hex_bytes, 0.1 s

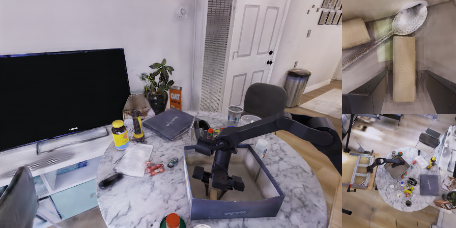R 158 577 427, -18 94 -30, -96 -10 27, 43. Camera 599, -1 46 89, 100 1 0

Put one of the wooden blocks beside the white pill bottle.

8017F280F800800800FFF
